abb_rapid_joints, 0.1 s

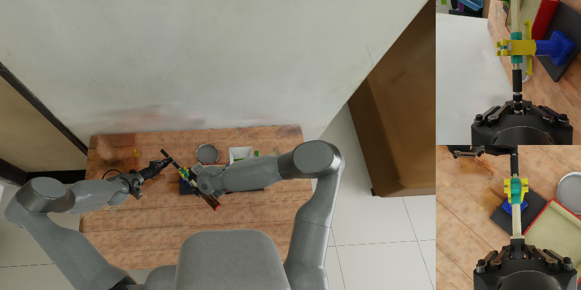R joints 48 73 -98 108 145 -25 37, 411 42 112, 19 19 -96, 67 -74 -1, 25. L joints 136 47 -46 -94 -1 -2 -40, 552 177 110, 61 -67 -42, -27 32 -91, 15. Camera 48 -18 1272, 44 -2 -90, -4 -100 0
T_ROB_R: MoveAbsJ [47.7,72.9,-98.3,108.4,145.5,-24.7,36.6], vmax, fine, tool0;
T_ROB_R: g_MoveTo 24.9;
T_ROB_L: MoveAbsJ [136.3,46.6,-45.7,-94.3,-0.9,-1.8,-39.9], vmax, fine, tool0;
T_ROB_L: g_MoveTo 15.1;

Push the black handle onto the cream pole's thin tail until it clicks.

T_ROB_R: g_MoveTo 0.0;
T_ROB_L: MoveAbsJ [136.4,46.7,-45.8,-95.4,-0.8,-1.4,-40.0], vmax, fine, tool0;
T_ROB_L: g_MoveTo 0.0;
